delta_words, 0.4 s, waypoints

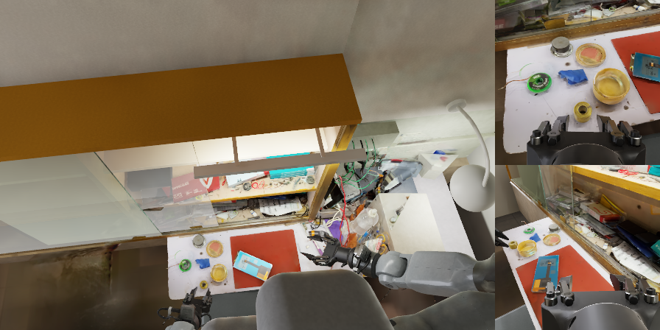R 181 1264 314, -73 58 37, 44 -1 90, 60. L -186 1392 186, 7 79 61, 99 0 -11, 44. Camera 1423, -2 90 44, 100 2 0

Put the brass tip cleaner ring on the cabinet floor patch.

R open 1 L right 1 down 18 away 15 tipaway 0 close 8
